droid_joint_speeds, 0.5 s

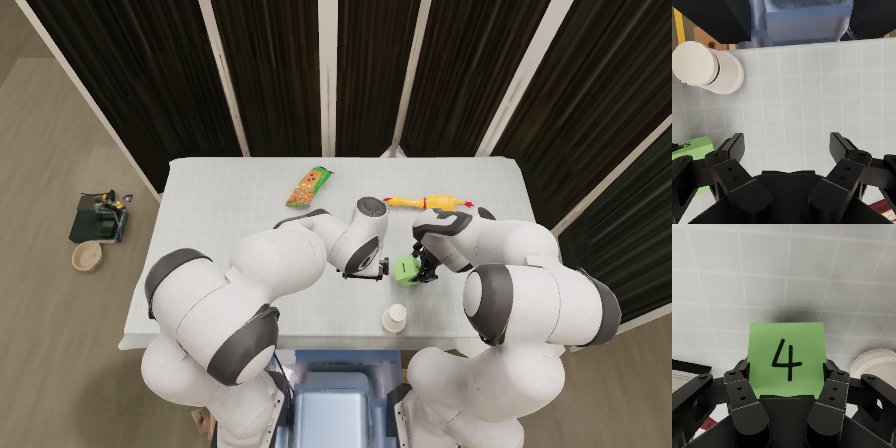R joints -40 8 38 -149 34 144 4, 403 -204 73, -9 41 -91, -99 -16 2, 59. L joints -40 -2 2 -144 -7 136 101, 331 -37 147, -13 -1 -99, -1 100 0, 85. Camera -83 17 1209, 48 3 -88, 8 -100 1

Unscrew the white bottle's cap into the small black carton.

[-0.30, 0.51, -0.11, 0.28, 0.08, -0.52, -0.39, 0.77, -0.27, 0.16, -0.24, 0.06, 0.10, 0.29, 0.96, 0.00]
